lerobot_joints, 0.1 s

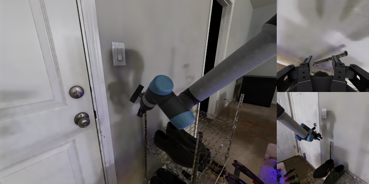R joints -163 -70 116 -180 -114 -24, 607 222 203, 72 -20 -66, 28 -79 55, 41. Camera 154 553 466, 79 -55 -26, -58 -81 -4
{"j1.pos": -162.9, "j2.pos": -70.1, "j3.pos": 116.2, "j4.pos": -179.9, "j5.pos": -113.9, "j6.pos": -24.1, "grip.pos": 49}

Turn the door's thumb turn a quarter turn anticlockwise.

{"j1.pos": -160.6, "j2.pos": -67.9, "j3.pos": 112.9, "j4.pos": -183.1, "j5.pos": -114.7, "j6.pos": -23.8, "grip.pos": 49}
